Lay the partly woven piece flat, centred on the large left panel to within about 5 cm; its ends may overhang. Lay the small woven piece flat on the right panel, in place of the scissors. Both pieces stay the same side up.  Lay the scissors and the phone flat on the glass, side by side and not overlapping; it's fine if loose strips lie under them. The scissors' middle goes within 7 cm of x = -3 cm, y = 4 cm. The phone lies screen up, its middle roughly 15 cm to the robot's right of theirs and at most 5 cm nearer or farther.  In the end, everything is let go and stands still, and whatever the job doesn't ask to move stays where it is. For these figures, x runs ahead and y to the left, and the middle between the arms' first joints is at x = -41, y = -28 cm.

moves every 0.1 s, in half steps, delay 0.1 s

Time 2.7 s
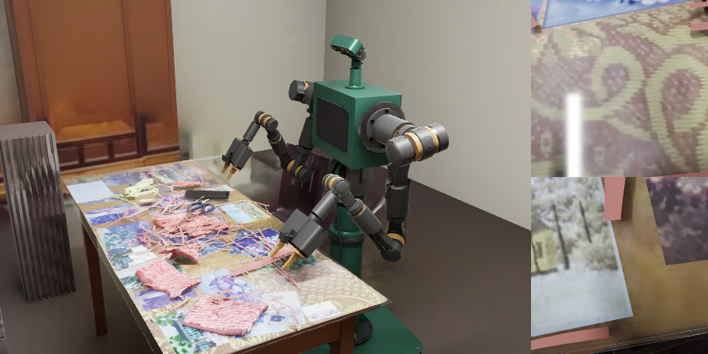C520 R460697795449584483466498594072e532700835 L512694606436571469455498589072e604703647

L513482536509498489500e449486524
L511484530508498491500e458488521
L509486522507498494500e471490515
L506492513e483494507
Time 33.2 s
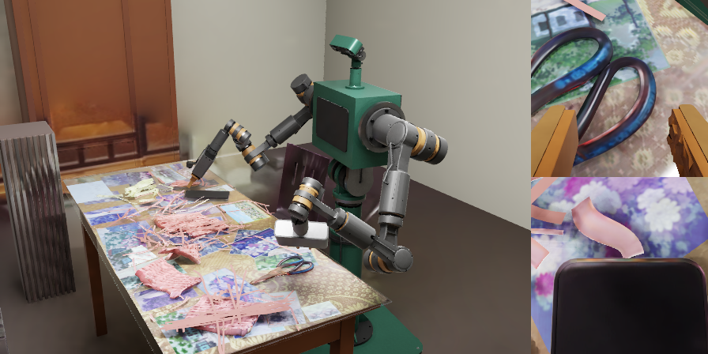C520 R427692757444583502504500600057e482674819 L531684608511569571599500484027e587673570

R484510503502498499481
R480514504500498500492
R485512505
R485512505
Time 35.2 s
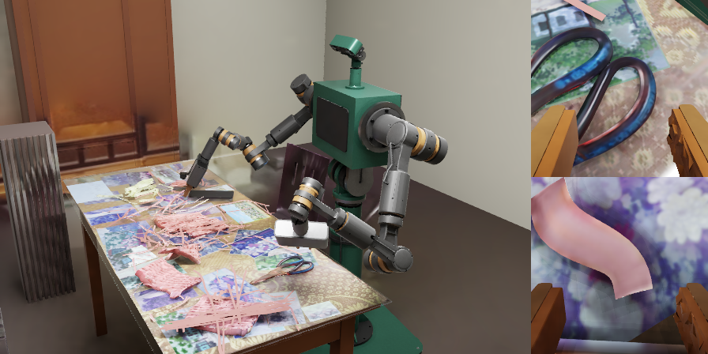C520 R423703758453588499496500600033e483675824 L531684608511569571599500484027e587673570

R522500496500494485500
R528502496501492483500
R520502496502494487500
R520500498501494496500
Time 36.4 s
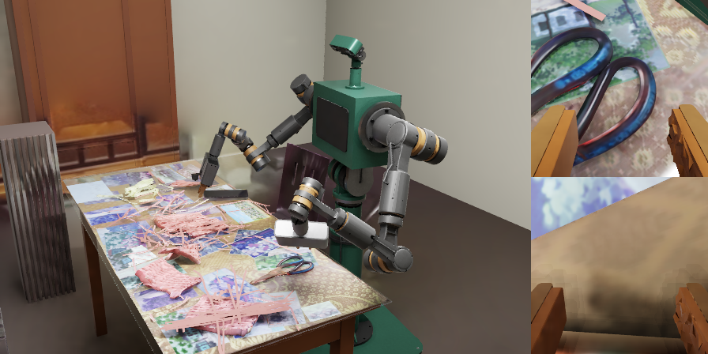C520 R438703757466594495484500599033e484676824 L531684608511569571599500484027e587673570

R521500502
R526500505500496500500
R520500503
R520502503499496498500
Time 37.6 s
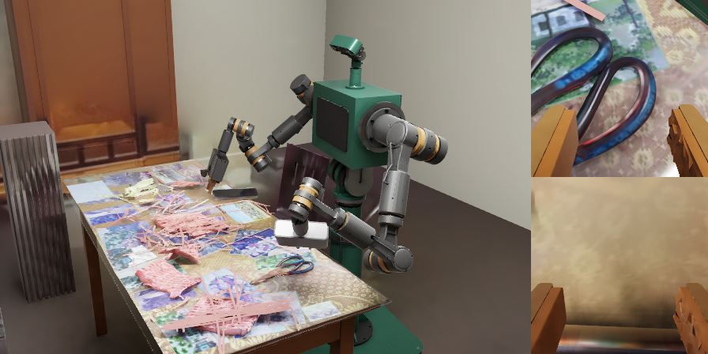C520 R446699759467594493479499598033e485677824 L531684608511569571599500484027e587673570

R500476500
R500474500
R499478498
R499488498
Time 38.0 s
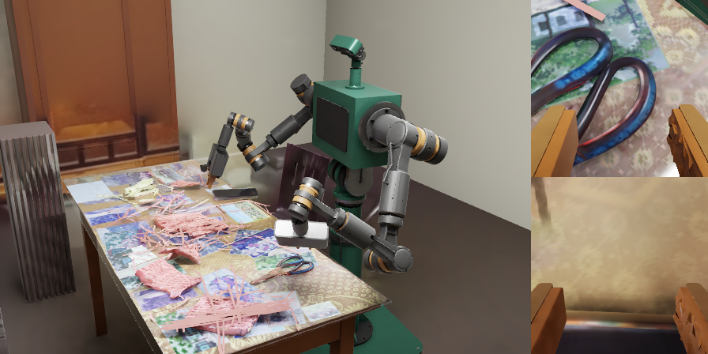C520 R446694759467594493478499598033e483675822 L531684608511569571599500484027e587673570

hold
hold
hold
R499502502501502502500e500500500
R495502506504504505500e499500502
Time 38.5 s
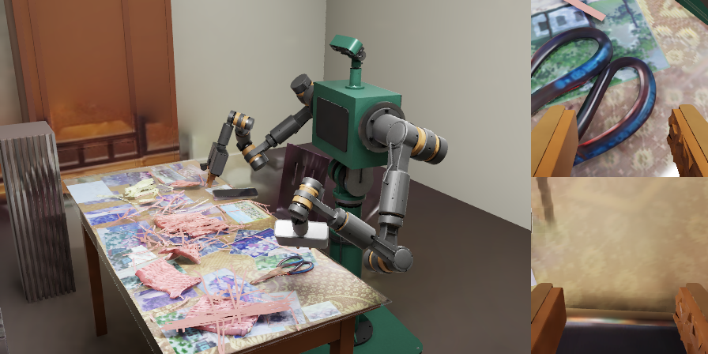C520 R446693758467594493479499598033e483675822 L531684608511569571599500484027e587673570

R492502509505508511500e499498504
R489504514507512517500e500498508
R487504519508516521500e499498511
R487502519506518527500e500498513
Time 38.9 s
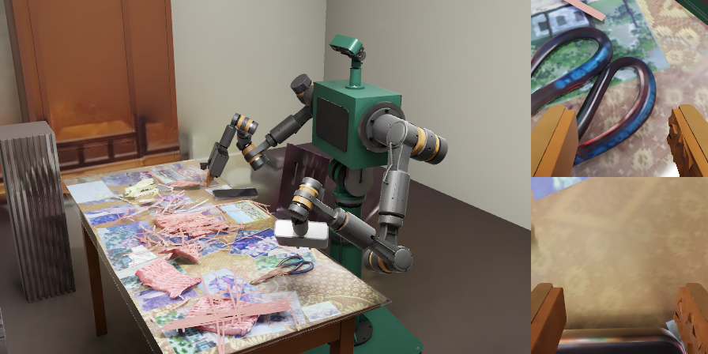C520 R443693760457590500486494599033e482674823 L531684608511569571599500484027e587673570

R487500519505518532500e501498516
R491498519504516536500e501496516
R494494516501516539500e501498518
R503494512497514540500e501498518
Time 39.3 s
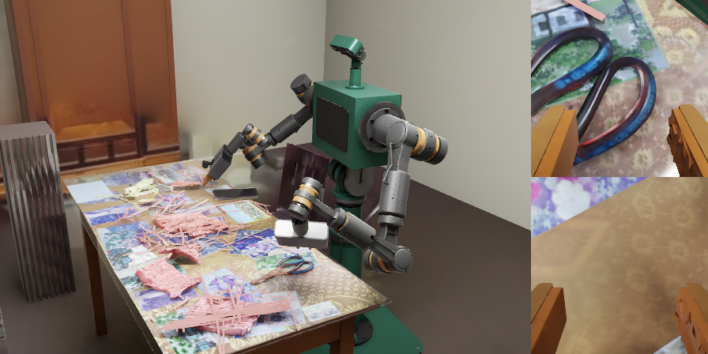C520 R441692764436576509503490599033e482674826 L531684608511569571599500484027e587673570

R510492505494508542500e502498520
R520492503489504541500e504498522
R531494499482500539500e504500522
R540494494478496538500e507502523
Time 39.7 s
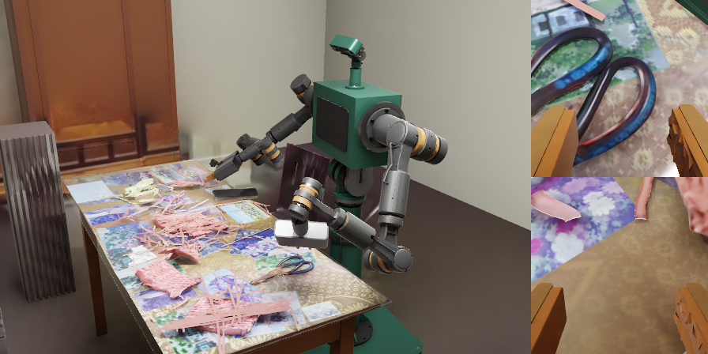C520 R444690765416553509511501599033e483673830 L531684608511569571599500484027e587673570

R552498493474492533500e507502523
R562502492471486527500e507502525
R570506496469482522500e508502527
R577506498465482515500e510504526
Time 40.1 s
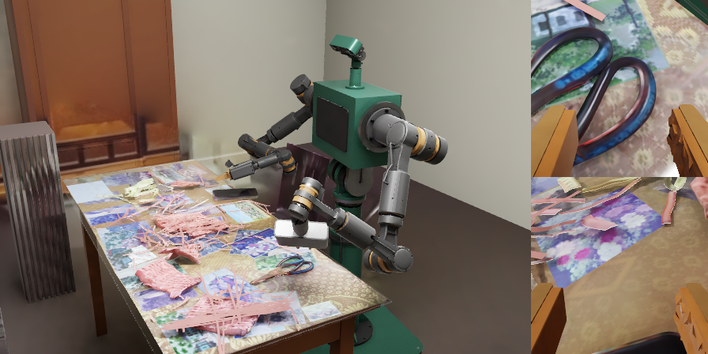C520 R455689763405532493501525597033e484674835 L531684608511569571599500484027e587673570

R580506501462482507500e511506524
R583508507463480503500e512504526
R578508510464480498500e512504526
R575506513466482491500e512504526
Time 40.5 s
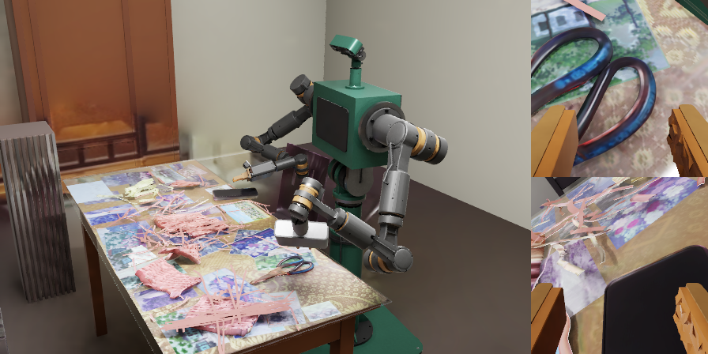C520 R472689764406521471486552584033e487675840 L531684608511569571599500484027e587673570

R574504518467484487500e513504523
R568502519469486486500e513504521
R558500520473490485500e512504519
R552498520475492485500e512504519
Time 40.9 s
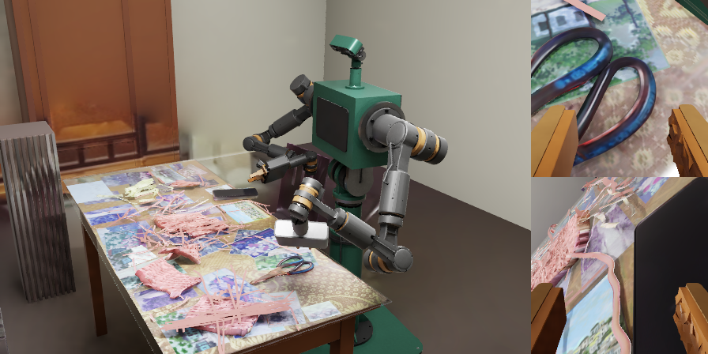C520 R488689767413520456483573566033e489675845 L531684608511569571599500484027e587673570

R542498517480492487500e510502518
R531500514484494488500e506500515
R522500510489496491500e505500509
R512498507494498495500e504500505
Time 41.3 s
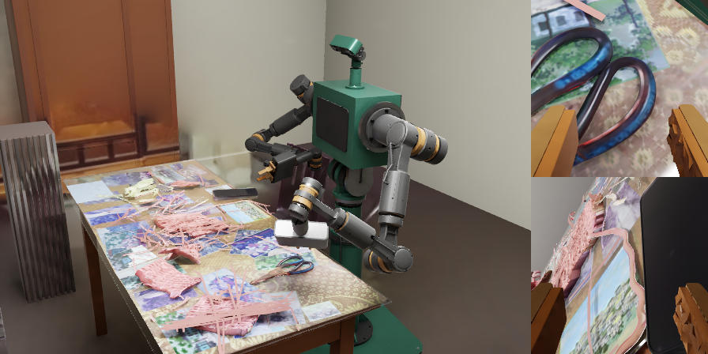C520 R495689770416520449487583555033e490676848 L531684608511569571599500484027e587673570

R505500503e502502501
hold
hold
hold
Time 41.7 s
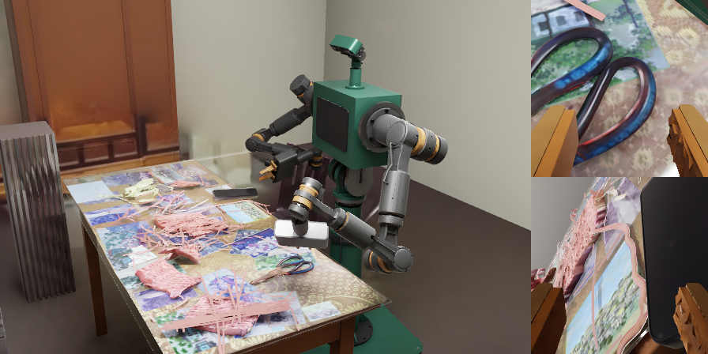C520 R497689771417521448488584553033e491676849 L531684608511569571599500484027e587673570

hold
R502510499487502498508
R503522495475504495508
R503522495480502496500
R503520497480502496500
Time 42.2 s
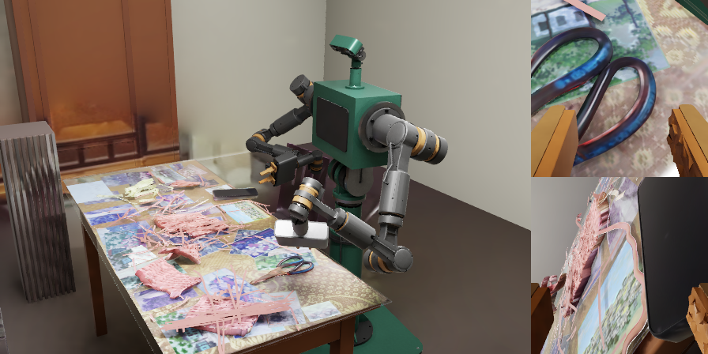C520 R497691771417517447491590543041e491676849 L531684608511569571599500484027e587673570

R503524495475502495500
R503522495480502497500
R503522497480502497500
R505524494475502495500
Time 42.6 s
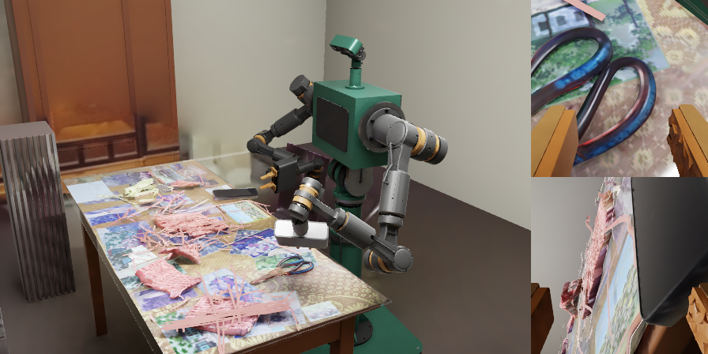C520 R498696770417511446495596527041e493678848 L531684608511569571599500484027e587673570

R503520495480502496500
R501518496480502496500
R500520494475502495500
R501518496480502497500
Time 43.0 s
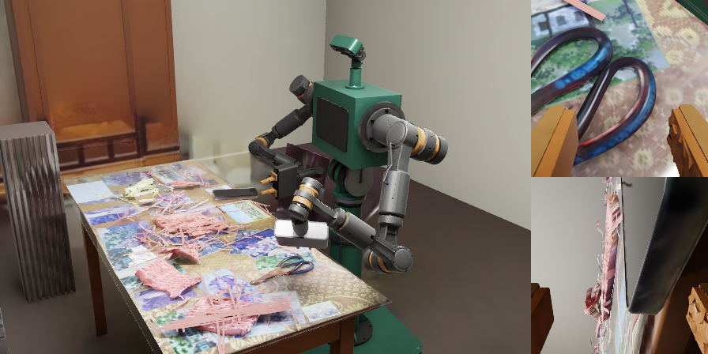C520 R498701769416505446499599510041e494680846 L531684608511569571599500484027e587673570

R496512493489502499500
R491510490495500497500
R489506491496500499500
R488502493
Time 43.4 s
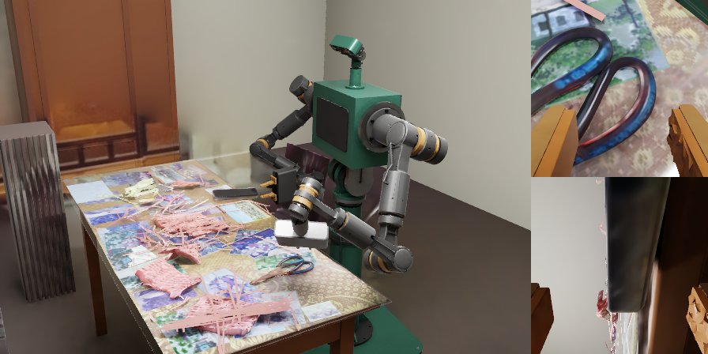C520 R497704767416502446501600502041e495681845 L531684608511569571599500484027e587673570

R487500491
R489500493
R492500494
R492500494
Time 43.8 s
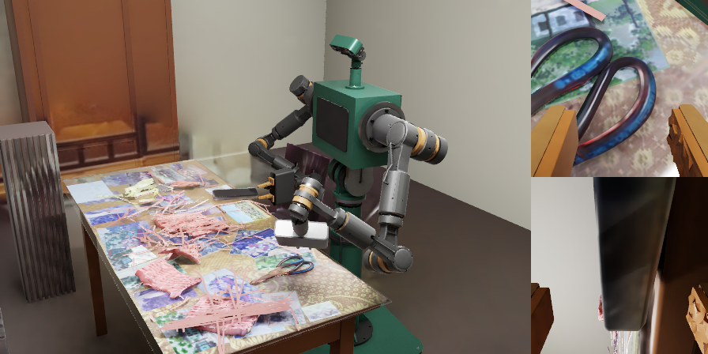C520 R495704766415502447501600501041e494680844 L531684608511569571599500484027e587673570

R493500496
R493500498
R495500497
R494500495
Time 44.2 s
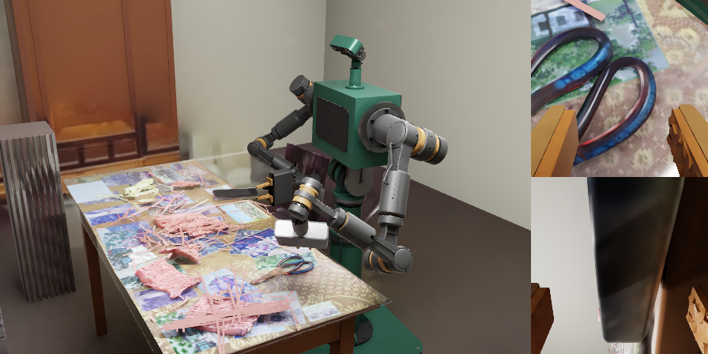C520 R493704765415502447501600501041e493680844 L531684608511569571599500484027e587673570

R494500495
R495500497
R495500497
R495498497
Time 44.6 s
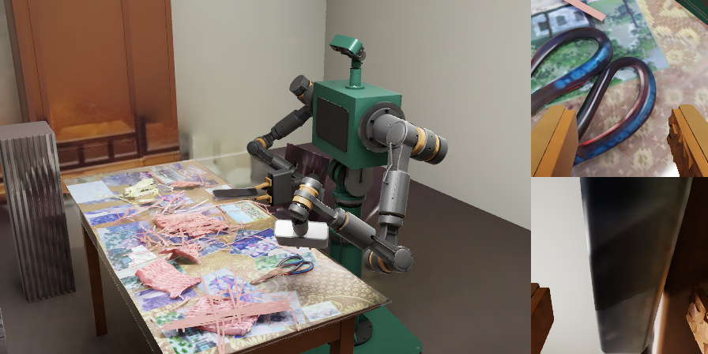C520 R492704764415502447501600501041e493679844 L531684608511569571599500484027e587673570

R496498499
R498500499
R497500497
R495500497
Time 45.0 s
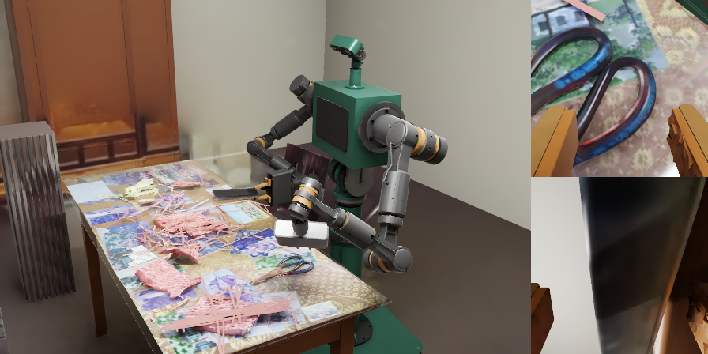C520 R491704764415502447501600501041e492679843 L531684608511569571599500484027e587673570

R495500497
R495500497
R495500497
hold
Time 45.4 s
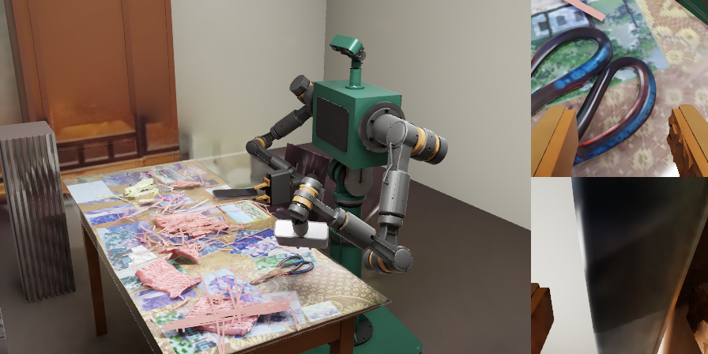C520 R491704763415502447501600501041e492679843 L531684608511569571599500484027e587673570

hold
hold
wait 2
R499500498500500500460
R499500498500500500460
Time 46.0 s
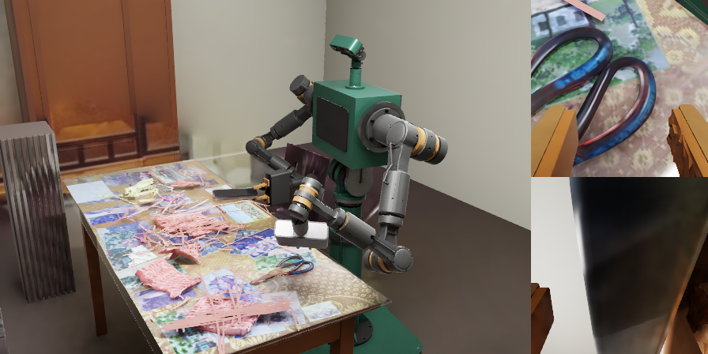C520 R490704763415502447501600501036e492678843 L531684608511569571599500484027e587673570

R500500500500500500469
R500500500500500500480
R500500500500500500484
R500500500500500500484
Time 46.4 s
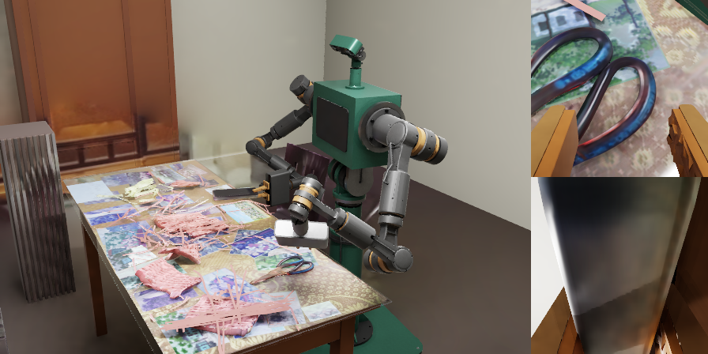C520 R490704763415502447501600502017e491678843 L531684608511569571599500484027e587673570

R500500500500500500484
R500490500
R500478500
R500474500
R500474500
R500484500
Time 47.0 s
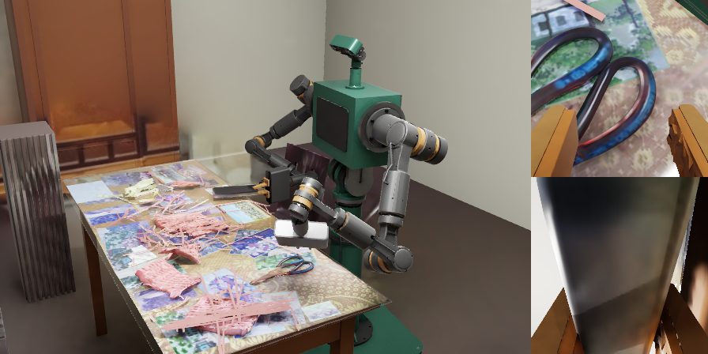C520 R490700762416502446502600501017e491678843 L531684608511569571599500484027e587673570

hold
hold
hold
R503498476501498498490e498504486
R516488414506490492490e495514447
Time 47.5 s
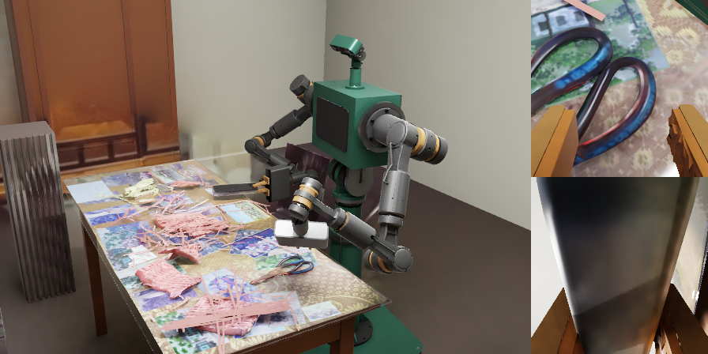C520 R490699762416503446502600502017e490678841 L531684608511569571599500484027e587673570

R540466346509478487490e492520404
R567440311508466483490e495520378
R589418309504460484490e501514370
R593412343499460488490e508508387
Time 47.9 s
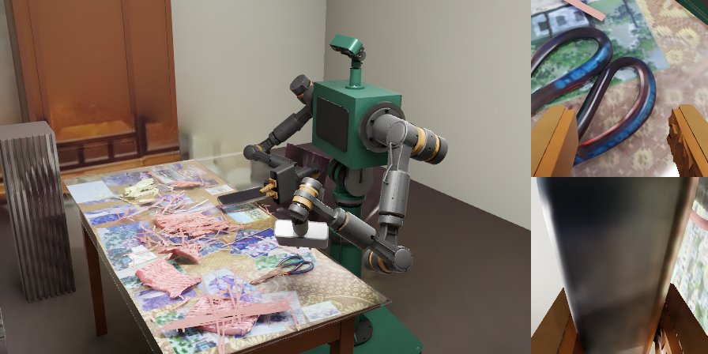C520 R501691729428515432510599511017e490681824 L531684608511569571599500484027e587673570

R568436405498472492490e508502429
R528472467497490497490e504500470
R505494494
hold
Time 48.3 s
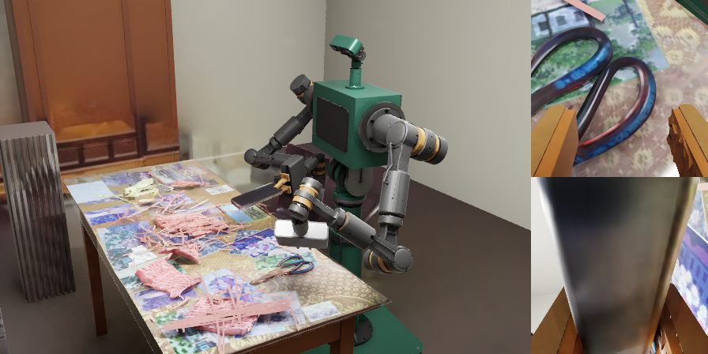C520 R512681712440517422513598512017e491682810 L531684608511569571599500484027e587673570

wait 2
R502502487502498501490e500498492
R507508448505490503490e495492475
R511512403507482502490e489482455
R510512372508476500490e486474439
